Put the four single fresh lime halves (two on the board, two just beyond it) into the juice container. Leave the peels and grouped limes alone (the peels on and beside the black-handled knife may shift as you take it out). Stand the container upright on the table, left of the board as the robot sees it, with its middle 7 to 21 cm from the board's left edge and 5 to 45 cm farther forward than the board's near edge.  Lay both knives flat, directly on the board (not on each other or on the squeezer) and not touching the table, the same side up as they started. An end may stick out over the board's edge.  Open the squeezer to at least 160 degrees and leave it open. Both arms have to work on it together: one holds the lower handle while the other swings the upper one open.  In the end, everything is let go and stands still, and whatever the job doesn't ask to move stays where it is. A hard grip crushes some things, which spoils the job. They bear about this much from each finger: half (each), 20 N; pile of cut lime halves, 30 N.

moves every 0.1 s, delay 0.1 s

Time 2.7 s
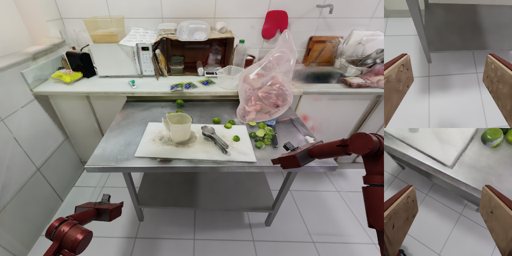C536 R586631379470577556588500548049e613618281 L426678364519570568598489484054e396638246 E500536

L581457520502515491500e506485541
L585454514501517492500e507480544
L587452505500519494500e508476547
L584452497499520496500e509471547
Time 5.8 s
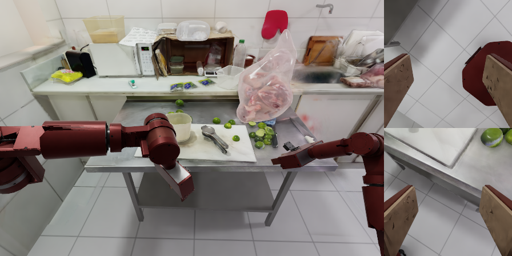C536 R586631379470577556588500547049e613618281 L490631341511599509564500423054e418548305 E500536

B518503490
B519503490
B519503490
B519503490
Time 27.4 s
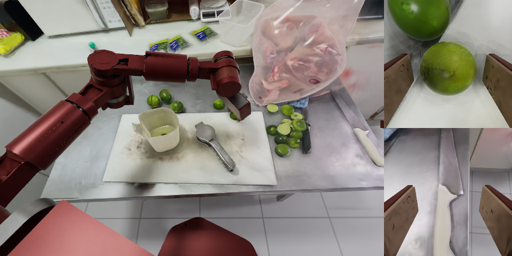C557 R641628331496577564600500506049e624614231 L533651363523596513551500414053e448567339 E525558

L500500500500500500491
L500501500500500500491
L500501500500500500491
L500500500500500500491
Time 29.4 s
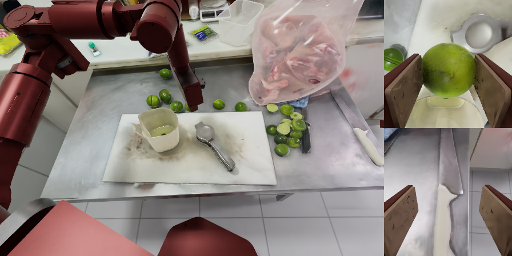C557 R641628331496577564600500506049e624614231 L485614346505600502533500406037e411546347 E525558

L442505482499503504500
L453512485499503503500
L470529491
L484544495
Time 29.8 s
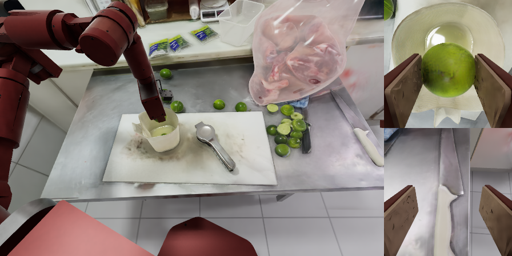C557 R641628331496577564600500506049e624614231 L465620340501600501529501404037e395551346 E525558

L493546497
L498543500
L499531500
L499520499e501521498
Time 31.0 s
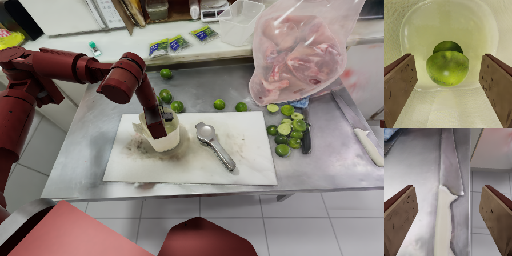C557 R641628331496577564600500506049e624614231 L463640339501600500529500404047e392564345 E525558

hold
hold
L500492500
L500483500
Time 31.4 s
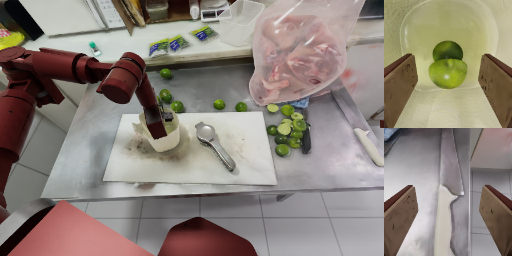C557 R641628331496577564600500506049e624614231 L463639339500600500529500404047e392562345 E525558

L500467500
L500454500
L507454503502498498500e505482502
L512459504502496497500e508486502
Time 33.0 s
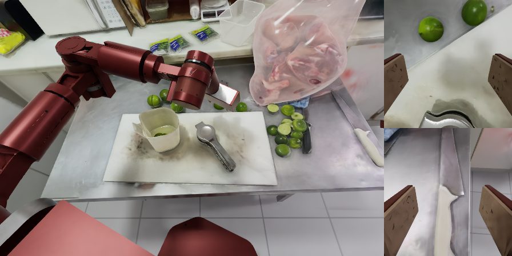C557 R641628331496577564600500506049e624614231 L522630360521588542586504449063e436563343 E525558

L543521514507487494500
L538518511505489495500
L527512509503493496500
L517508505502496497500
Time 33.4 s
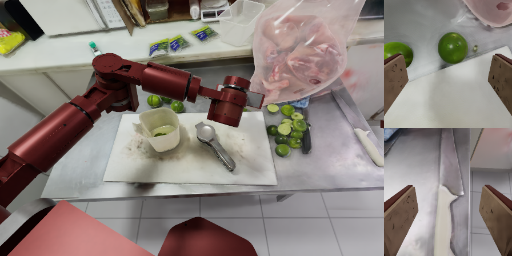C557 R641628331496577564600500506049e624614231 L537637365520583551593501463063e451569337 E525558

L508504501
L502501500
hold
hold
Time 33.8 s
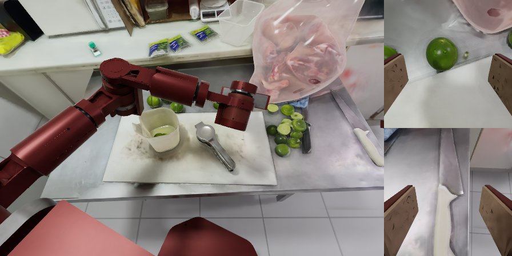C557 R641628331496577564600500506049e624614231 L540638366520582553594499465063e454571334 E525558

L499508505501499500500
L498517510
L500526514
L502531519
L503524515
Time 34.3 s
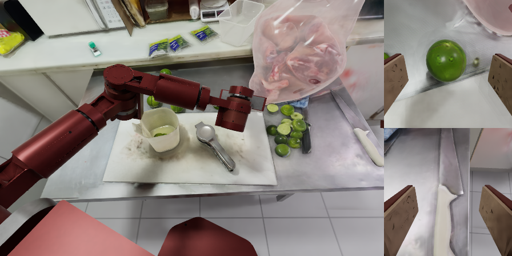C557 R641628331496577564600500506049e624614231 L540648372520582554594499466063e455574333 E525558

L503515508
L501507504501500501495
L500502500501500501495
L500500500500500500491
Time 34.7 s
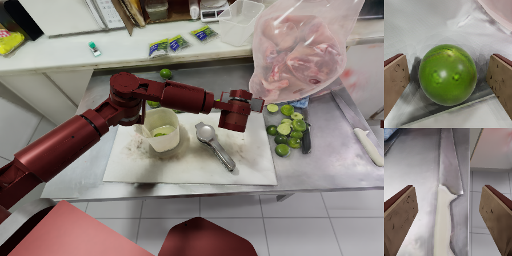C557 R641628331496577564600500506049e624614231 L541652374520581555594500466058e456577331 E525558

L500500500500500500491
L500500500500500500491
L500500500500500500491
L500501500500500500491
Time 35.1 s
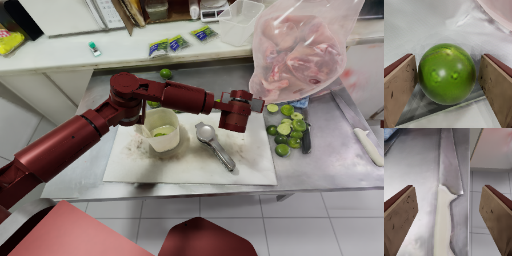C557 R641628331496577564600500506049e624614231 L541652374520581555594500466043e457577331 E525558

L500500500500500500491
L500500500500500500491
L500500500500500500491
L500500500500500500495
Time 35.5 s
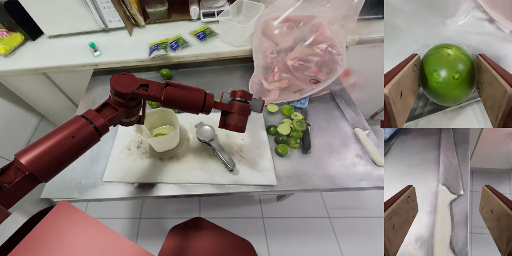C557 R641628331496577564600500506049e624614231 L541652374520581555594500466038e457577331 E525558

L500500500500500500495
L500491500500500500495
L500482500500500500506
L497471491499502501500
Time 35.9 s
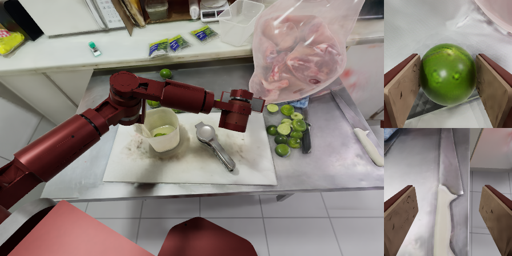C557 R641628331496577564600500506049e624614231 L541650374519581555594501466038e456576332 E525558

L493463483498504502500
L483458477496508504500
L475455472494512506500
L464464476493515507500
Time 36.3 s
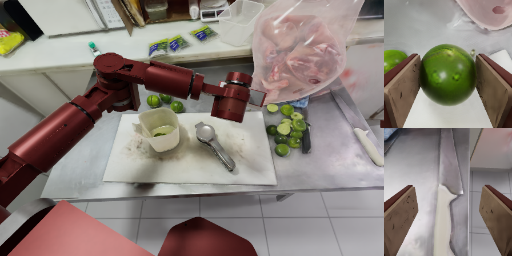C557 R641628331496577564600500506049e624614231 L534632364520586547589504454039e447565338 E525558

L456473479492517508500
L452477484491517509500
L451480485491517509500
L450480486492516509500
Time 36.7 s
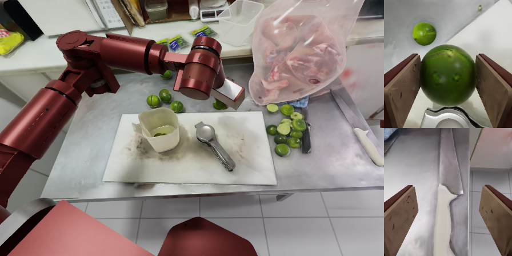C557 R641628331496577564600500506049e624614231 L514621356518594530572508431039e430557345 E525558

L450481484491517509500
L448484483491517508500
L446488483492516508500
L444494482493515508500
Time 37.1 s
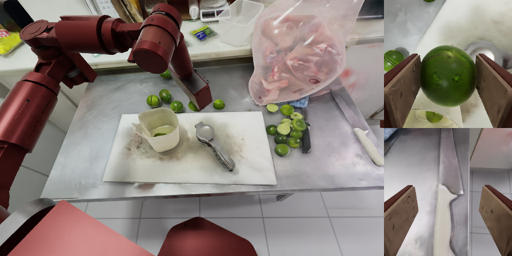C557 R641628331496577564600500506049e624614231 L491615348511598513550506413039e413553347 E525558

L442498481493514508500
L448503484494511507500
L455507486495510505500
L469522491496507503500
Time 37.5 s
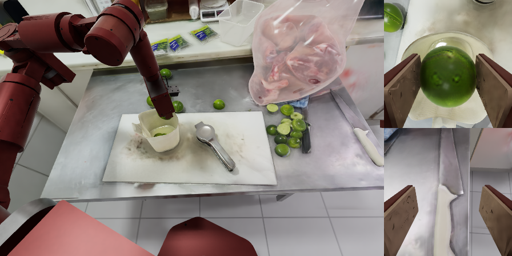C557 R641628331496577564600500506049e624614231 L468615341503600503531502405039e399555347 E525558

L481536495497503502500
L491541497
L498541499
L499530499
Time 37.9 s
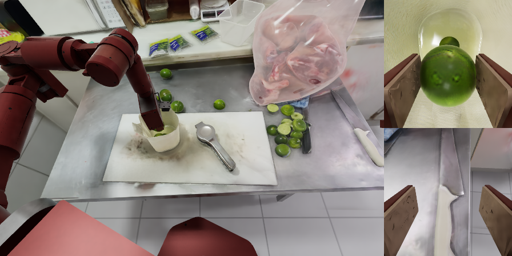C557 R641628331496577564600500506049e624614231 L464632339501600501528501404038e392563345 E525558

L499520499
L500510500e501513498
L500502500e501509499
hold
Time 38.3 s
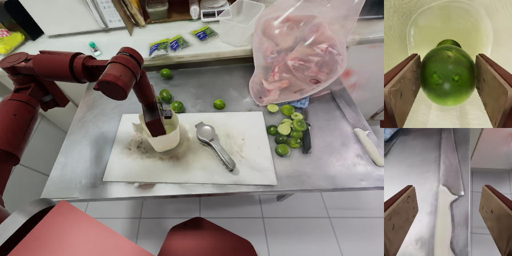C557 R641628331496577564600500506049e624614231 L464637339501600501528500404038e392568344 E525558

hold
hold
L500500500500501500514
L499500500500501500514
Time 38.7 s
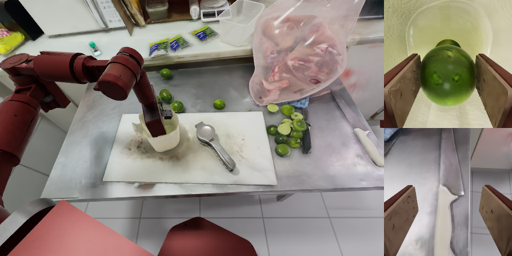C557 R641628331496577564600500506049e624614231 L464637339501600501528500404048e392568344 E525558

hold
hold
hold
hold
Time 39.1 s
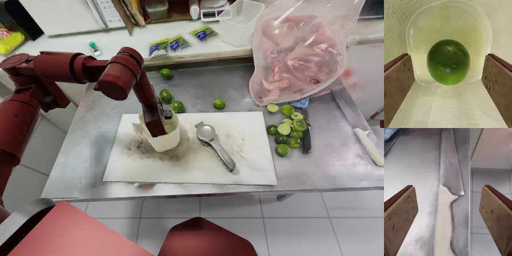C557 R641628331496577564600500506049e624614231 L464637339501600501528500404052e392567345 E525558

L500492500
L500484500
L501469501
L501457501
L509459506501498499500
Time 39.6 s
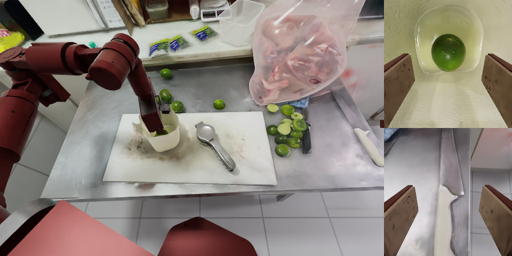C557 R641628331496577564600500506049e624614231 L463625339501600500527500404052e394563345 E525558

L516465511502496497500e514487504
L528480519503494495500e518496504
L537494525504493494500
L544503531504491493509
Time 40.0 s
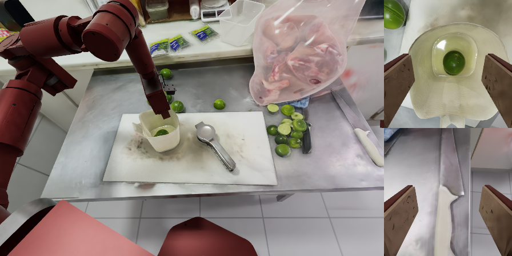C557 R641628331496577564600500506049e624614231 L475615347507600505536502407052e401559347 E525558

L549510535504490492509
L548519533505490491500
L546527531505490491500
L544531531504490492500
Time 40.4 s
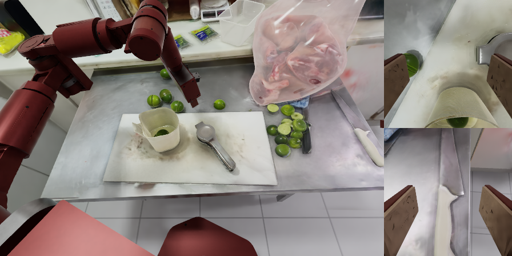C557 R641628331496577564600500506049e624614231 L496622362519597514550503414061e412562347 E525558

L543532530504490492500
L537529525504491493500
L532524520503493494500
L522516514502495496500
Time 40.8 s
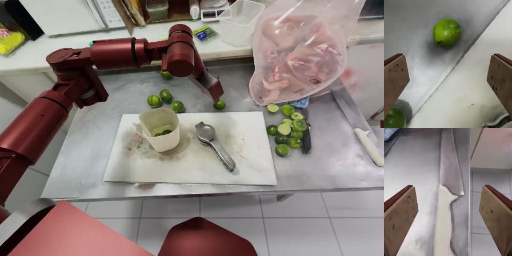C557 R641628331496577564600500506049e624614231 L512634374527594523562501422061e421569346 E525558

L514511509502497497500
L507505504
L501501501
hold
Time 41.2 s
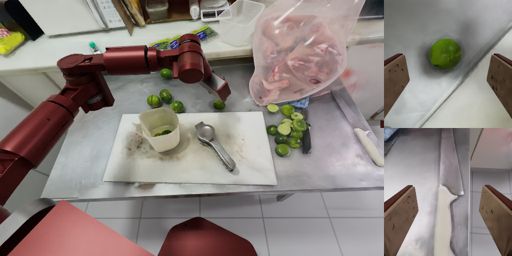C557 R641628331496577564600500506049e624614231 L516637376529592525564501423061e425572345 E525558

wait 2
L501510502
L501519504
L504528506499500500500
L507535508
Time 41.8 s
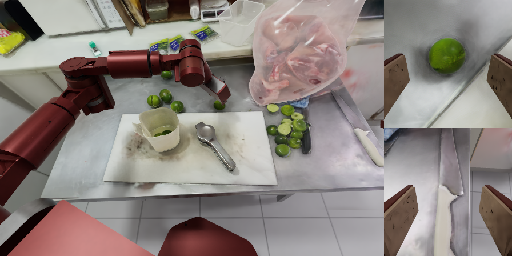C557 R641628331496577564600500506049e624614231 L517644378529592525564500424061e426575344 E525558

L506527505
L505517503
L503508502499500500495
L500502500499500500495
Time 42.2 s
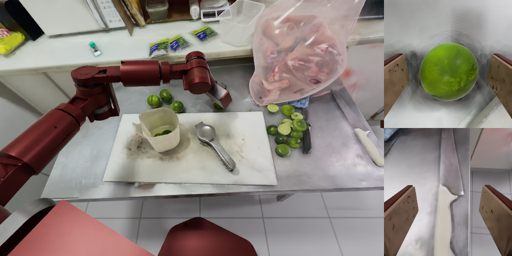C557 R641628331496577564600500506049e624614231 L519653380529593524564500424058e429578342 E525558

L500500499500500500491
L500500499500500500491
L500500500500500500491
L500500500500500500491
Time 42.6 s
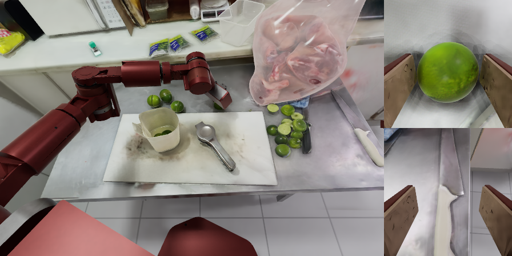C557 R641628331496577564600500506049e624614231 L519653380529593524564500423045e430579342 E525558

L500500500500500500491
L500500500500500500491
L500500500500500500491
L500500500500500500495
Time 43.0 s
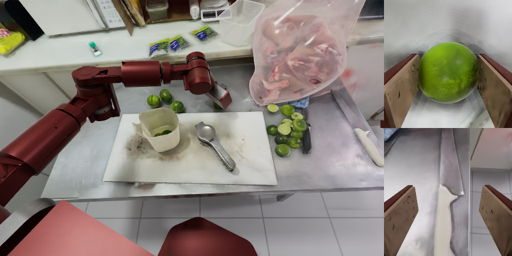C557 R641628331496577564600500506049e624614231 L519653380529593524564500423040e430579342 E525558

L500500500500500500495
L500491500500500500495
L500482500500500500506
L494467496500501501500
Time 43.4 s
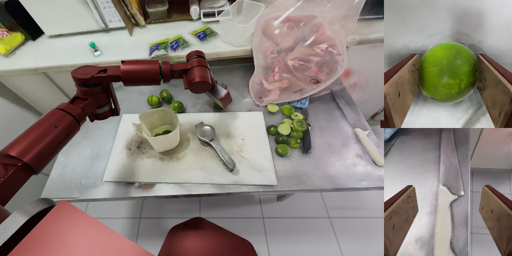C557 R641628331496577564600500506049e624614231 L519650380529593524564500423040e428576343 E525558

L488456491499503502500
L478450484498506505500
L469449477496509507500
L462456473495511509500
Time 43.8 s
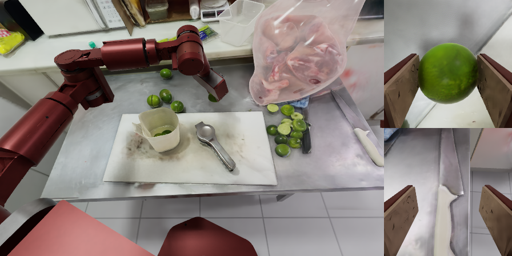C557 R641628331496577564600500506049e624614231 L510629372524596518557501418040e422566346 E525558

L457465470495512511500
L455471469495512510500
L454474466495512509500
L449484464496510509500
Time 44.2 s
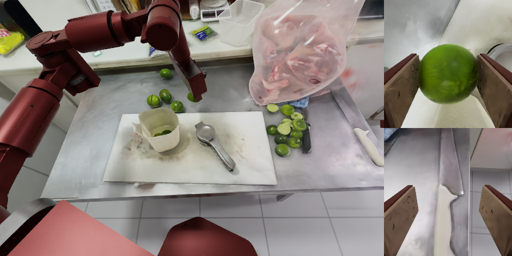C557 R641628331496577564600500506049e624614231 L490616358511599507540502409040e412558348 E525558

L445493461496508508500
L450501465496507506500
L455506469497506504500e467502496
L469521478498504503500e475511496
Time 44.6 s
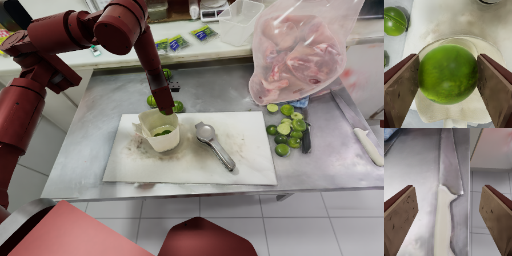C557 R641628331496577564600500506049e624614231 L469615342502600501529500404040e400559347 E525558

L481534487499502502500
L491539494
L498540498
L499530500
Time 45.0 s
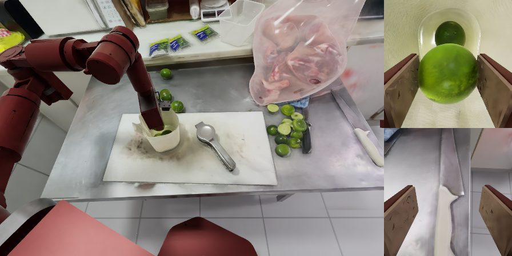C557 R641628331496577564600500506049e624614231 L464631339500600500528500404040e393565345 E525558

L499520500
L500510499
L500503499e501507499
Le501506499
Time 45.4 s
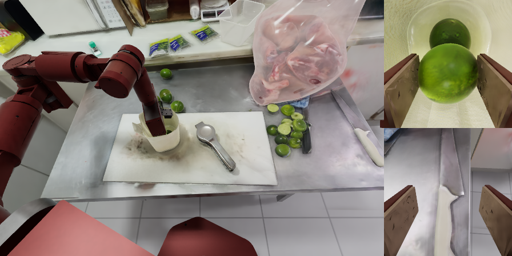C557 R641628331496577564600500506049e624614231 L464636339500600500528500404040e393569344 E525558

hold
hold
hold
L500500500500500500514
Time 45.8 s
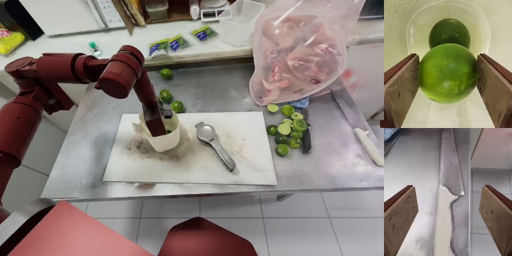C557 R641628331496577564600500506049e624614231 L464636339500600500528500404040e393570344 E525558

L500500500500500500511
hold
hold
hold
